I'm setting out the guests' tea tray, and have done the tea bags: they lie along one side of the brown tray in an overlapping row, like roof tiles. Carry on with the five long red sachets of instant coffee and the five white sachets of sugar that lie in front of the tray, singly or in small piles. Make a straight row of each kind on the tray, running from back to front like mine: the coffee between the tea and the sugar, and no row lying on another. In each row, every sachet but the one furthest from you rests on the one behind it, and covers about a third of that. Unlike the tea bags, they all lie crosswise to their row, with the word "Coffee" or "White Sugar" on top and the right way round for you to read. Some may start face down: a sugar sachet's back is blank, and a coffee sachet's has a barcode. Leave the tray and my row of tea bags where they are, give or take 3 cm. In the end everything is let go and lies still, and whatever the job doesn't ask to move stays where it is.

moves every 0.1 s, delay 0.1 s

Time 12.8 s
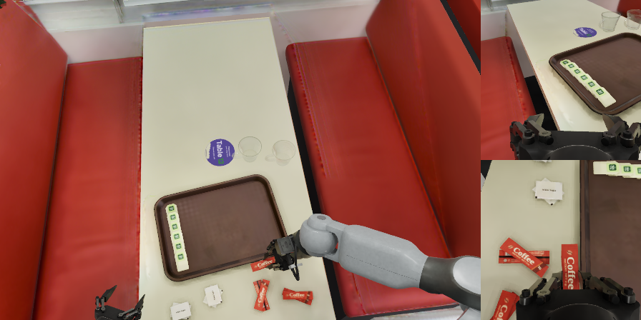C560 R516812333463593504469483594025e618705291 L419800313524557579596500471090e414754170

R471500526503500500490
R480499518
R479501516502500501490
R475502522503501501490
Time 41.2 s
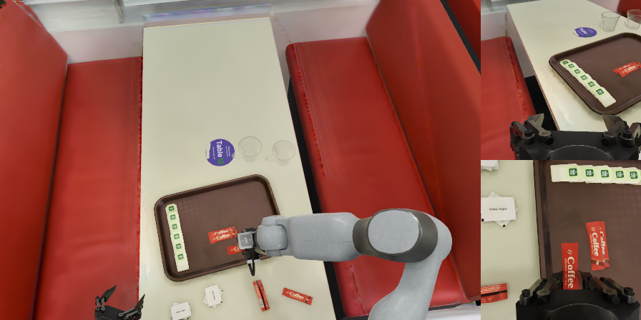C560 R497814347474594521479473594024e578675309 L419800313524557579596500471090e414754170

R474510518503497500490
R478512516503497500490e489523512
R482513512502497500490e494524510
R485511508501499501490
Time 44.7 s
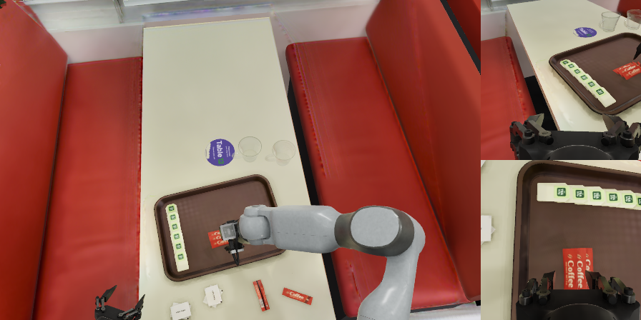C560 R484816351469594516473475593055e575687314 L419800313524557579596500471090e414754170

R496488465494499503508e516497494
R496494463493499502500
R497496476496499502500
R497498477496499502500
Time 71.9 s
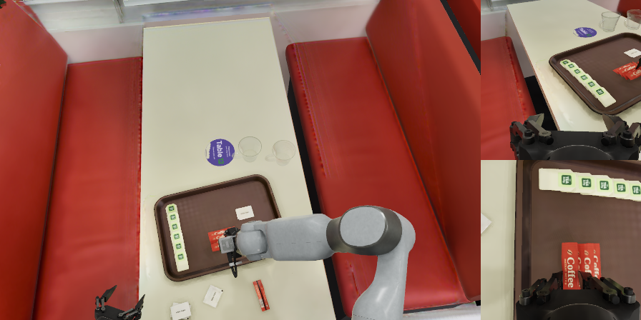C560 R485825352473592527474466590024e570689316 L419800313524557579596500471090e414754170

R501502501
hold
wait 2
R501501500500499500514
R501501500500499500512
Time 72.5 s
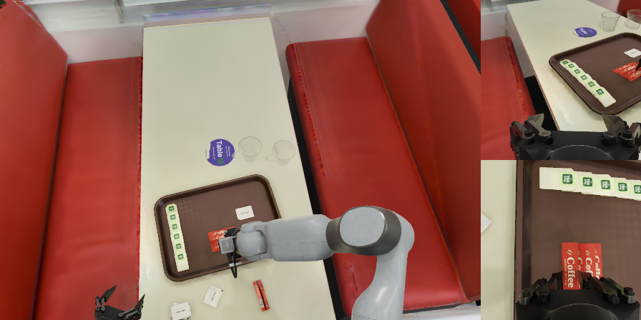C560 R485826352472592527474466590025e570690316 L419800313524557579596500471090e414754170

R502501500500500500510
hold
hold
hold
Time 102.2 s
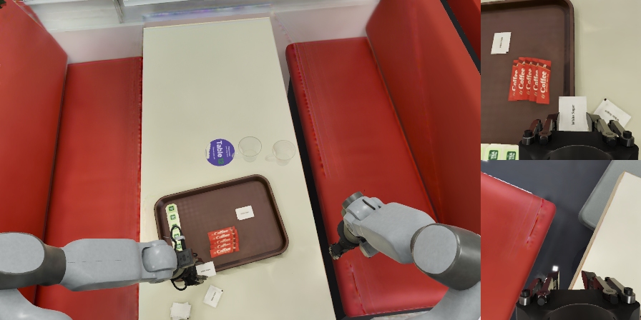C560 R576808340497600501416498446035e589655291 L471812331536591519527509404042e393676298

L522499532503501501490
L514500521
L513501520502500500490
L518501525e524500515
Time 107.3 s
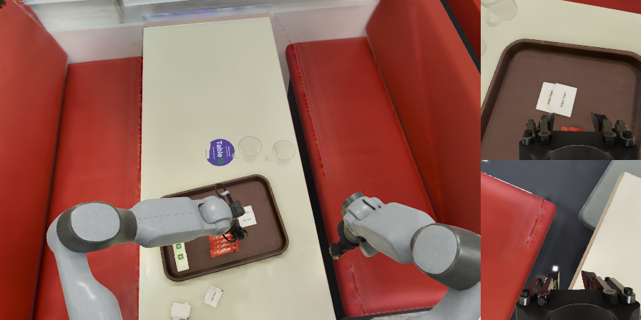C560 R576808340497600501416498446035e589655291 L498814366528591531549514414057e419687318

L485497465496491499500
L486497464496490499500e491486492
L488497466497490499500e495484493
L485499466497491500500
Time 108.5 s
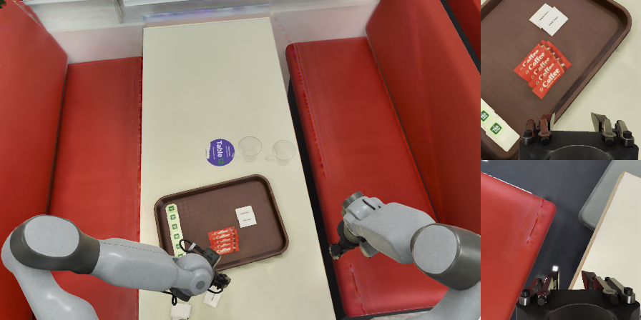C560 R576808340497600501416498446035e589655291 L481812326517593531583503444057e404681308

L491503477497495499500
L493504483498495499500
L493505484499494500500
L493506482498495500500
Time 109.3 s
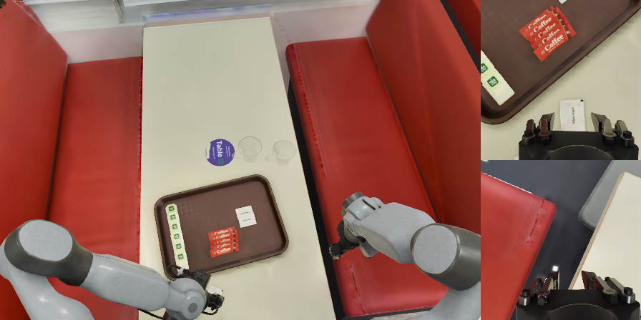C560 R576808340497600501416498446035e589655291 L476815313514594530590500456057e399686307

L497502493
L497502494499498500500
L496502494499497500500
L497503493
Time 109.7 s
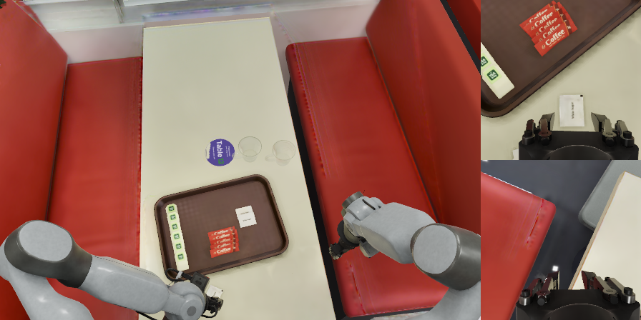C560 R576808340497600501416498446035e589655291 L475816311514594530591500459057e399686307

L498502495
L499501497
hold
hold
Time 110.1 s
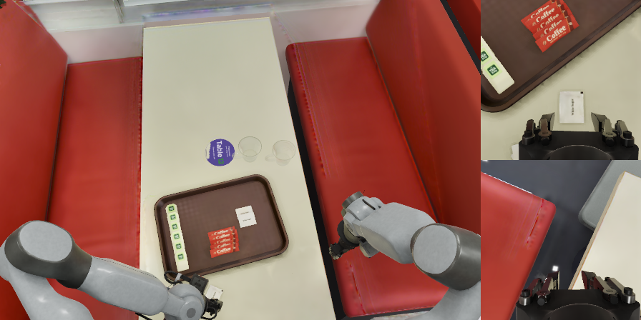C560 R576808340497600501416498446035e589655291 L475816309514595530592499460057e399688308

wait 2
L501509504
L503516508
L503517510
L503514509
L502510507
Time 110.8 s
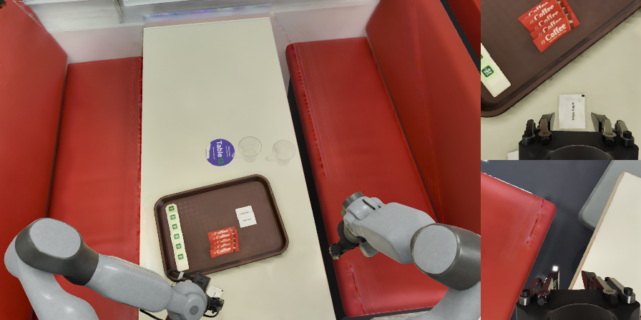C560 R576808340497600501416498446035e589655291 L476822312513595529592499460057e401691310

L501508504
L501508501
L500508500
L500506501
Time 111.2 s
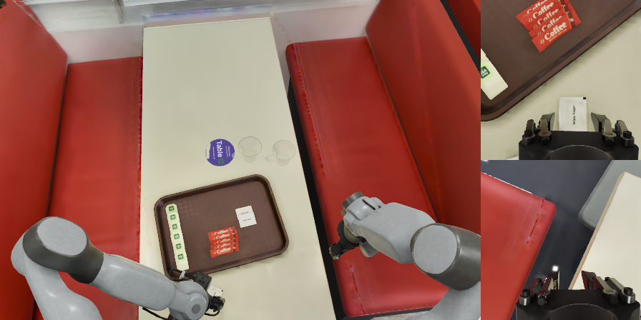C560 R576808340497600501416498446035e589655291 L476825313513595529592499460057e403693311

L500506501
L501506501
L500506500
L500504501
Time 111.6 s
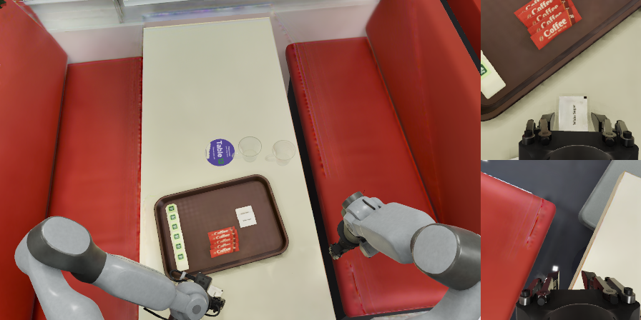C560 R576808340497600501416498446035e589655291 L476827313513595529592499460057e403695312

L500502501500500500478
L501500501500500500478
L501500501500500500485
L501500500500500500493
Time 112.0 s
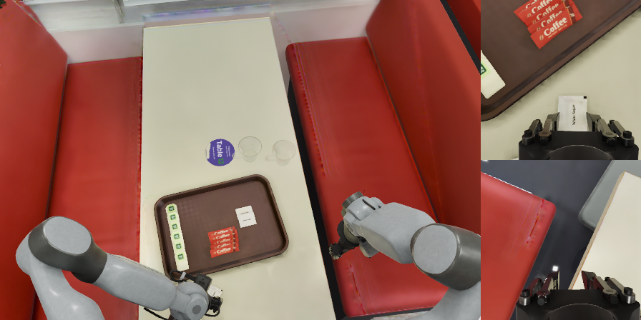C560 R576808340497600501416498446035e589655291 L476828313513595529592500460043e403695312

L501500500500500500493
L501500500500500500493
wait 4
L500486500501506501460
L500472500502512502490
L509467517503515502490
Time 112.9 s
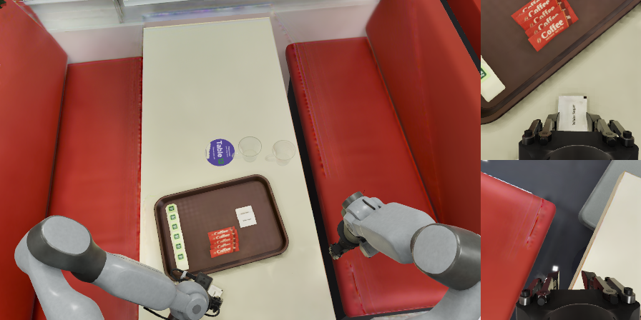C560 R576808340497600501416498446035e589655291 L476825313514595529589501455042e404692312

L517471532503516502490
L520479541504514502490
L518488538504511502490
L517493535503510502490e511497504
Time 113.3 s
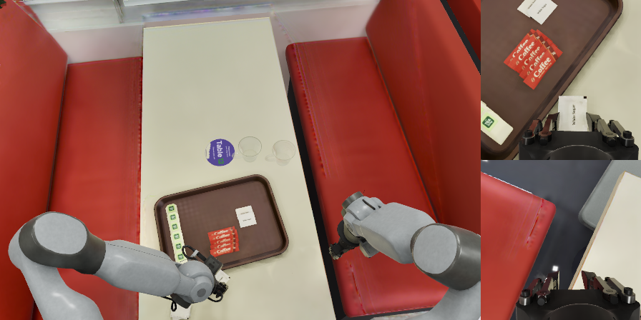C560 R576808340497600501416498446035e589655291 L482815324517594528577505436042e407682311

L510495522502506501490e504500502
L510497523502506500490
L514498526502510501490
L517497535503510502490
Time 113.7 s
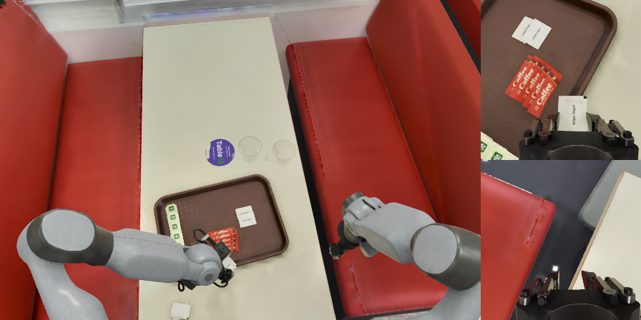C560 R576808340497600501416498446035e589655291 L487814334519594528568508427042e411681312

L510498522502506501490
L509499523503506501490
L513501527502509502490e525492505
L516500534503510502490e530491506
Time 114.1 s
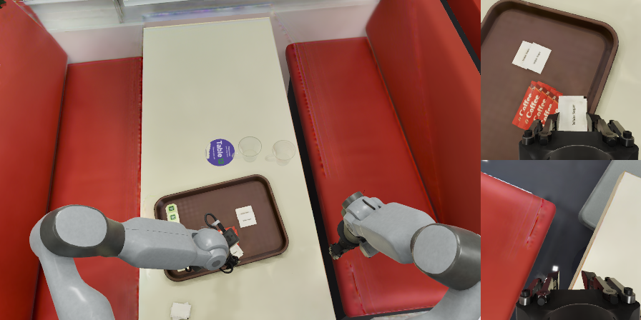C560 R576808340497600501416498446035e589655291 L493813344522594528559511420042e417680315

L506499525503506502490
L506501523502506502490
L512504527502509502490
L515504535504510502490
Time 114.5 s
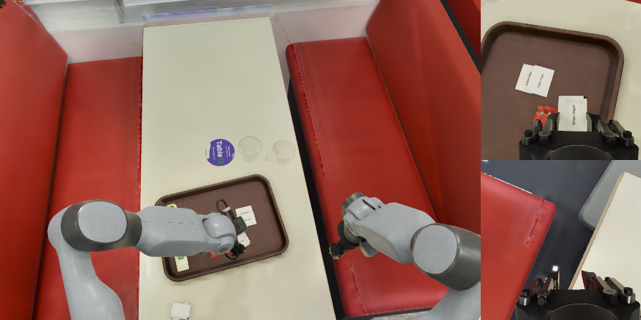C560 R576808340497600501416498446035e589655291 L498814354523593528548514413042e426679317

L507503522502506502490
L505508518502505502490
L507512520502507502490
L508513520502507501490
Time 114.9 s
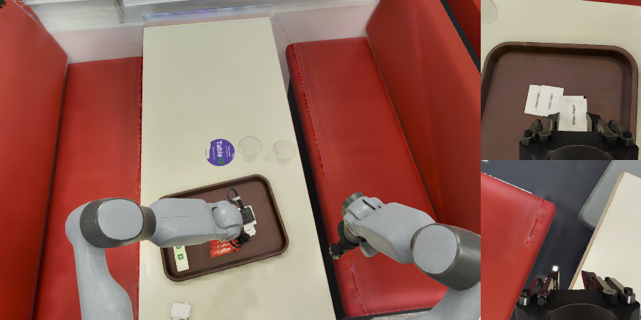C560 R576808340497600501416498446035e589655291 L503816364524593528538518409042e433682319

L505509519503506501490
L502507512502504501490
L500508506501503501490
L498510503e496512503
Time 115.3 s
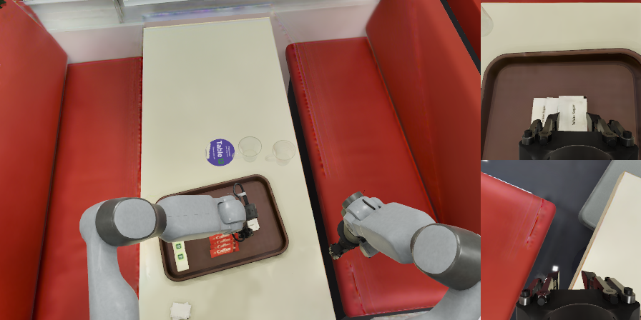C560 R576808340497600501416498446035e589655291 L506820370526592528530520407042e437685321

L498510501501502501490e494513503
L499507501
L499505501500502500490
L498504502
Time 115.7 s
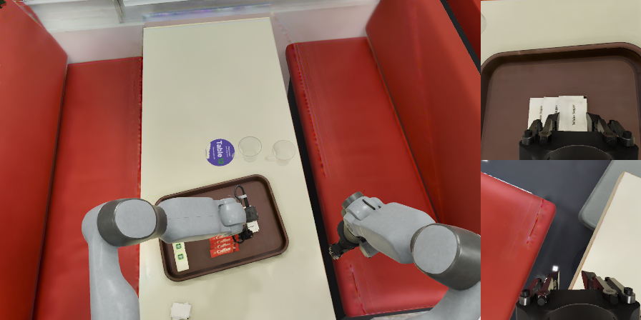C560 R576808340497600501416498446035e589655291 L506824369526592528527521406042e436689322

L497505502501501501490
L498506501501502501490
L499504500e494508501
L497502501e493507501
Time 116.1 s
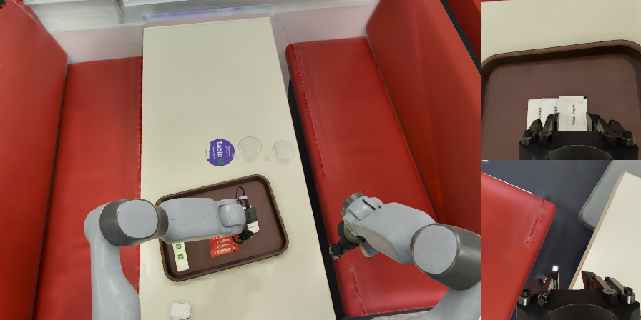C560 R576808340497600501416498446035e589655291 L506826370526592528524522405042e437691322

L498500501
L499499502
L498499502
L498499501
hold
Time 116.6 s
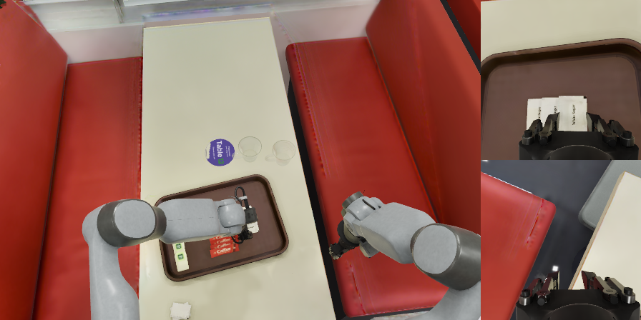C560 R576808340497600501416498446035e589655291 L505826370526592528524522405042e435692323

hold
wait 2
L500500500500500500514
L500500500500500500513
L500500500500500500511
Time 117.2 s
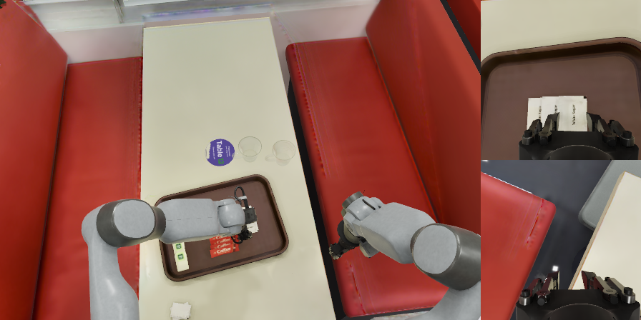C560 R576808340497600501416498446035e589655291 L505826370526592528524522406047e435692322

hold
hold
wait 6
L500487500499502502500
L500474500498504504500
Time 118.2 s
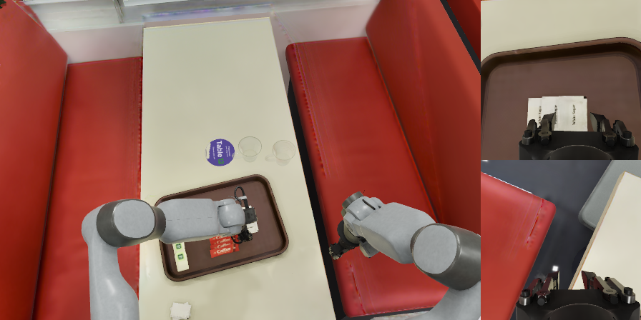C560 R576808340497600501416498446035e589655291 L505825370526593527524521405054e435691322

L493473493499504504500
L484481481499504503500
L478487474497504503500
L476490473497504504500
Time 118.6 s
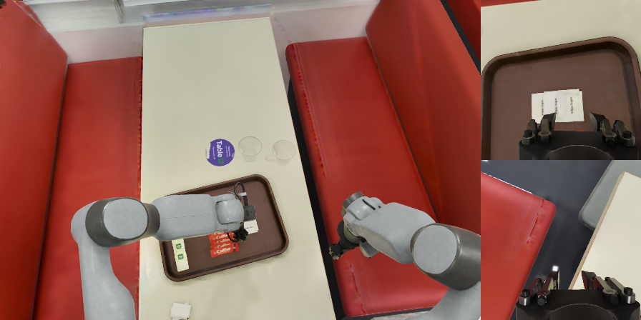C560 R576808340497600501416498446035e589655291 L501816365523594524518520404054e433682319

L476494473498504504500
L475496471497504504500
L484498482498502502500
L484499482498502502500
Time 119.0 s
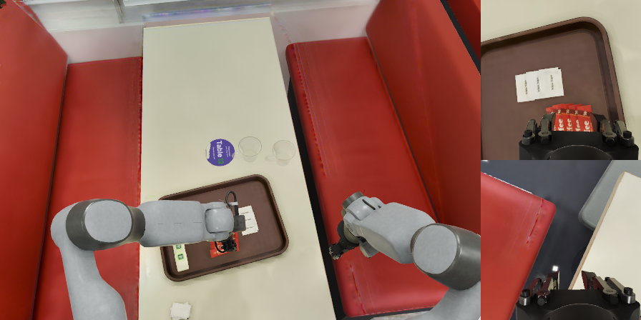C560 R576808340497600501416498446035e589655291 L492813355519596520512518402054e428675316

L478499476498503503500e498483491
L474498472497503503500e497479489
L483499482498502502500
L483500482498502502500
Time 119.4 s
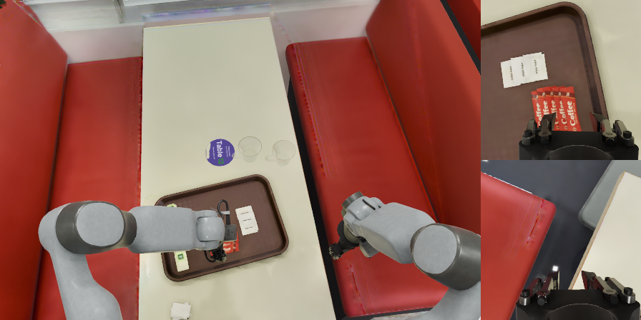C560 R576808340497600501416498446035e589655291 L485812347517597517508516402054e426669313

L478500477498504503500
L475500471497504503500
L485500481498502502500e502488494
L484500482498502502500e503488494
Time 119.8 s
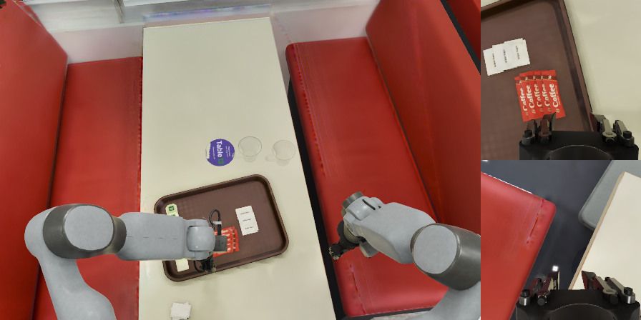C560 R576808340497600501416498446035e589655291 L477811338514598513503513401054e423666310

L478500477498503503500
L474501471497503503500
L484501481498502502500
L484501482498502502500
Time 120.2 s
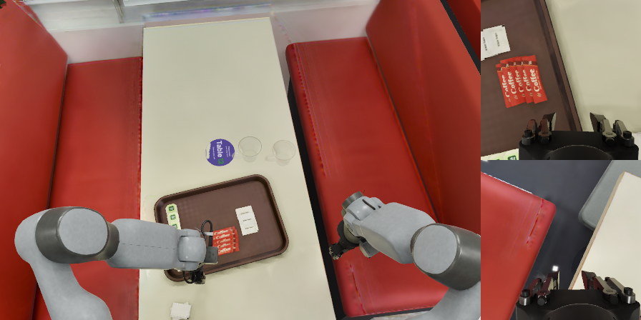C560 R576808340497600501416498446035e589655291 L469811330511599510498511401054e421662307

L479501477498504502500
L474501471497504503500e497490492
L484501481497502502500e503492495
L484502483498502502500
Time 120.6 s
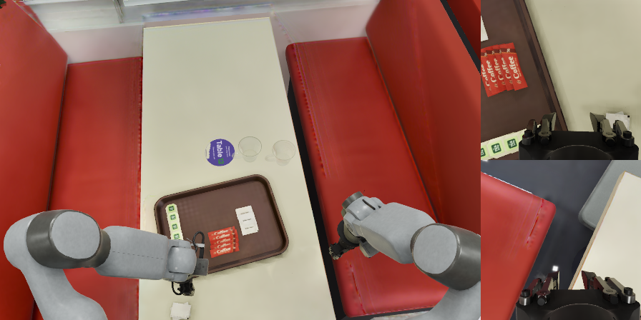C560 R576808340497600501416498446035e589655291 L462811321509599507493508401054e420659304

L478503478498503503500
L476503473497503503500
L485502481498502501500
L488503485498501501500
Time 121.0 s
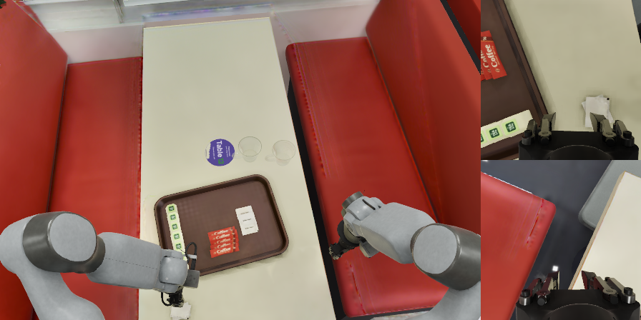C560 R576808340497600501416498446035e589655291 L454812313506600504489505401054e419657302

L487505487498501501500
L488505488498502501500
L490504489
L493504490499501501500
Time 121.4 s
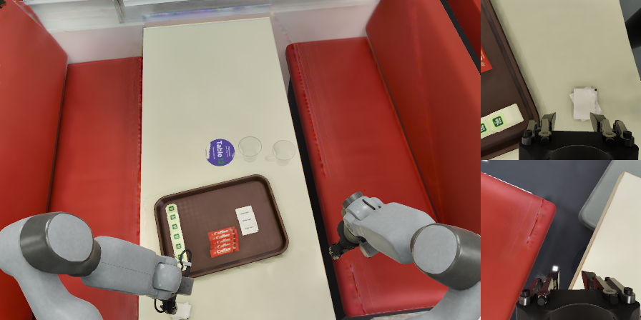C560 R576808340497600501416498446035e589655291 L450814309505600502486503401054e418657302

L494503491e504500502
L494503493
L494502494499500501500
L495502495
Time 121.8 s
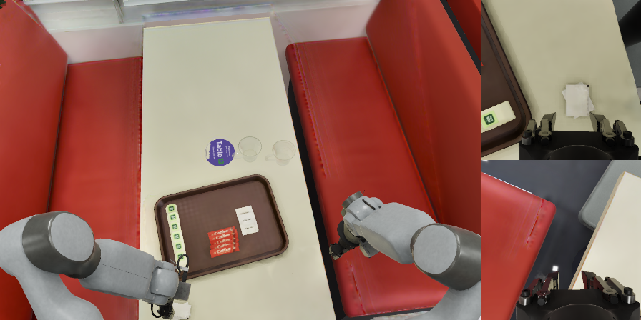C560 R576808340497600501416498446035e589655291 L448815306504600502486502401054e418657302

L496502495499501501500
L496502494
L497502496
L498501497
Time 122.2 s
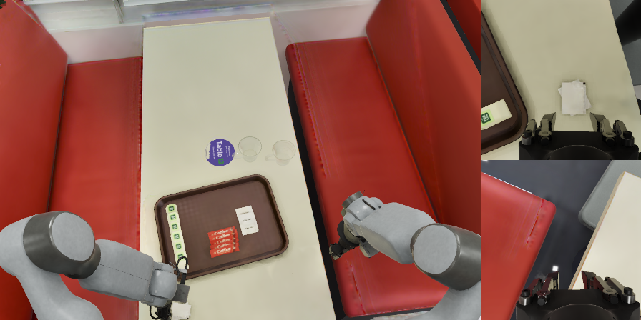C560 R576808340497600501416498446035e589655291 L447815305503600501485501401054e418658302

L498501499
hold
hold
hold
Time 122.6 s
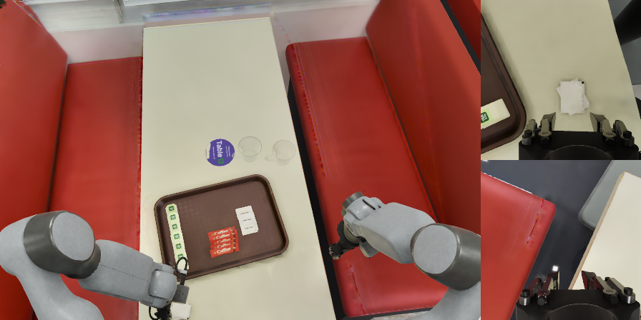C560 R576808340497600501416498446035e589655291 L446815304503600501485501401054e418658303

hold
L500510500
L501517500
L501517499
L501513500
L500507501
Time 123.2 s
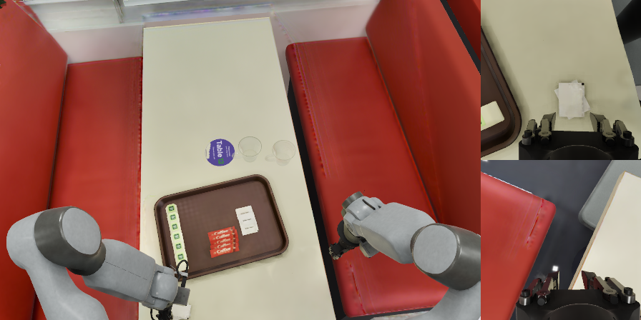C560 R576808340497600501416498446035e589655291 L446821304503600500485501401054e419663306

L500506502
L501507502
L501507501
L500506501
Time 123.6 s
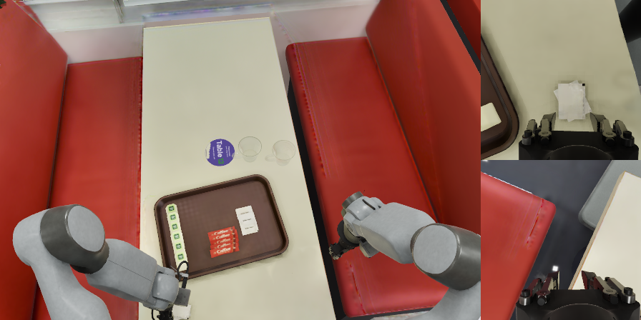C560 R576808340497600501416498446035e589655291 L446824304503600500485501401054e419666309

L500505501
L500505501
L501505501
L501503501
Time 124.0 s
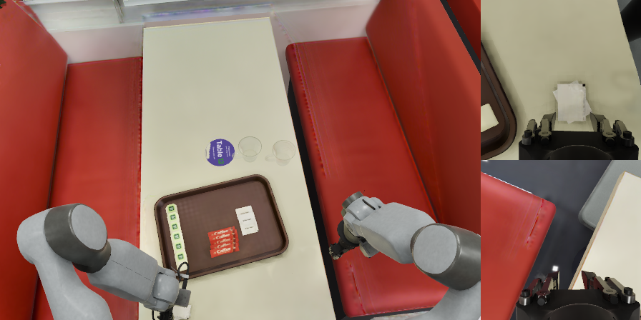C560 R576808340497600501416498446035e589655291 L446826304503600500485501401054e419668310

L500501501500500500480
L500500501500500500480
L500500501500500500487
L500500501500500500492
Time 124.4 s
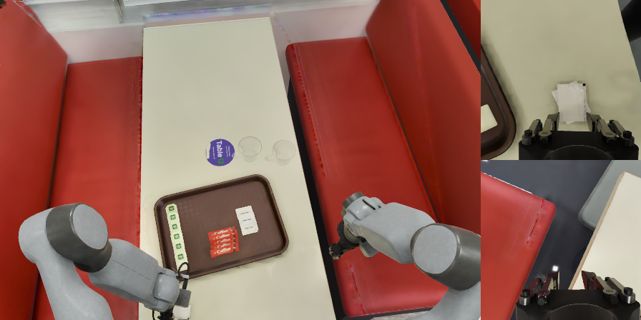C560 R576808340497600501416498446035e589655291 L446827304503600500485501401043e419669310

L500500501500500500492
L500500501500500500493
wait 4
R490494496503499507522 L501486501497499494460
R479489492506498514522 L502472500495498488490
R476486488507498517514 L503468504495496486490
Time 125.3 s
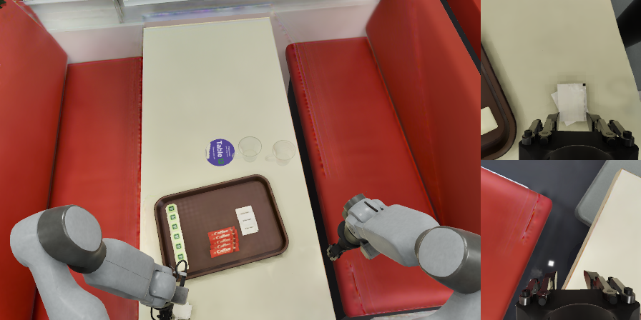C560 R573807340490599504417494444048e592655288 L447823304510599497485498401042e416666307

R476485488507498518500 L509471503493496484490
R476485488507499518500 L514475508493496483490e460497472
R476485489507499517500 L516477510494496484490e462506477
R475486489507498517500 L521479511493496483490
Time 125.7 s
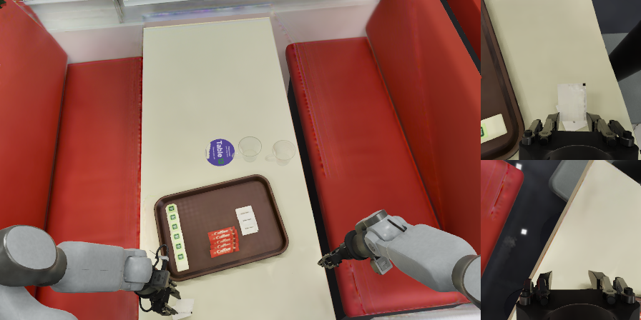C560 R563802335466593513423480440056e607656275 L452812305534593488489491401042e401660294

R475486490508499517500e543526461 L523479512493497483490
R476486489508499518500e545533459 L523481512493497484490
R472484491508499519500 L524482511492497483490
R474485491508499518500 L524483511492497483490e481525501
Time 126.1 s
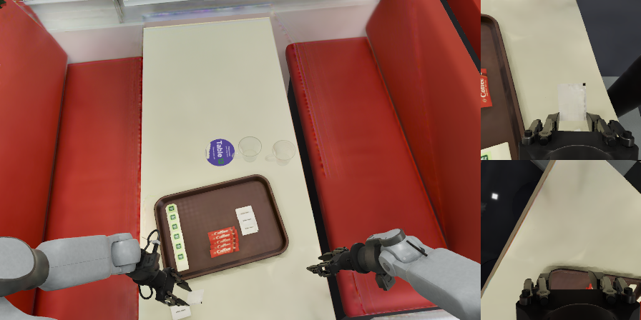C560 R552796331444580521432469434056e621665262 L462803308556580480489483402042e392666291

R474486490508499517500e529537468 L523484512492497484490e484527503
R474487490507499517500e528542469 L525483511491497483490
R471484492508499519500 L525484511491498483490
R473486492508500518500 L525485511492498484490
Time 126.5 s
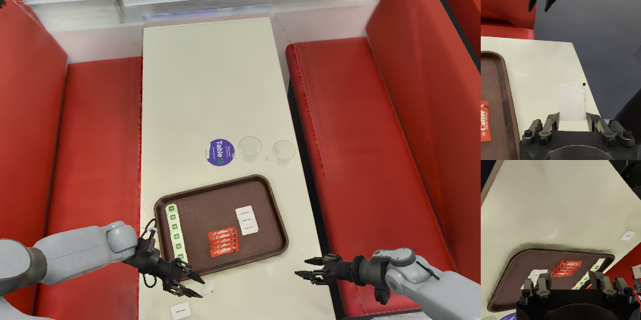C560 R541791327426561527442461428056e632678251 L473796312575560473487473405042e387676293

R474488491508500517500 L525485511492498484490
R473489490508499517500 L525485510491498484490
R473489491508499517500e512549483 L525486511490498484490
R473490492507500517500e507540496 L525486511491499484490e503536514
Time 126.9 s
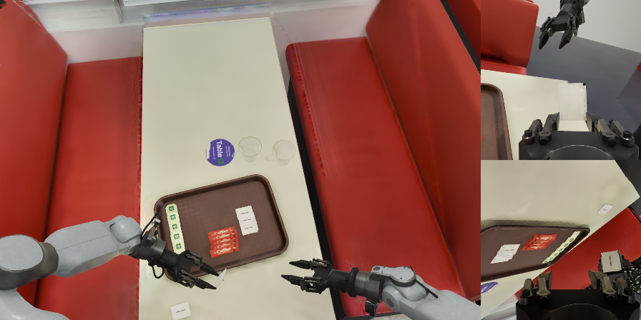C560 R529785324413538531454459421056e637692246 L483789316588536469482465408042e387688298

R475490494507501517500 L525486510491499484490e504538513
R485500493503500509500 L515492507495499490490
R486504492501499507500 L513495505496500492490
R484496498505499510500 L517490506494500490490
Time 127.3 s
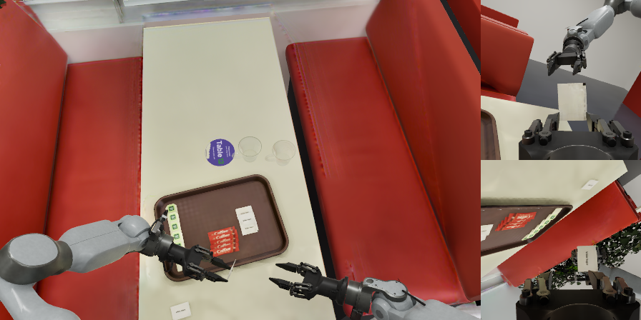C560 R521780323408516535462458418056e638701250 L491785320593516468476460412042e389699302

R483501494504498509500 L517492505494500490490
R489505494501499504500e499515510 L510495504497500494490e501519502
R490504496501499504500e500517503 L504499501e496511498
R492498502502501506500 L501498501
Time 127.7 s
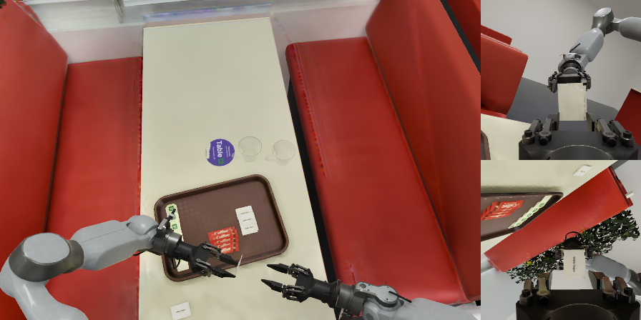C560 R515779322406504534468459415056e636704259 L497782321594504467471457414042e391707305

R492502500501500504500
R492501499502499503500
R494501500502499503500e500516499
R494501500501500503500e502518494
